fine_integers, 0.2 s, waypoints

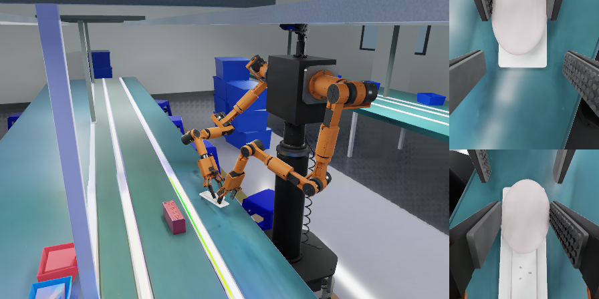R 365 -67 45, -19 53 -83, 94 33 0, 46. L 345 -24 32, 14 -41 -90, -95 -32 0, 70. Camera 850 1348 827, -32 -88 -34, -94 34 0
36490,-6728,4541,-15136,-21393,-4594,4587,34514,-2368,3198,23091,-16500,5284,7038

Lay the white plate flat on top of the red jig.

36400,-6648,3752,-15040,-21438,-4572,4015,34692,-3024,2408,23109,-16484,5262,7228
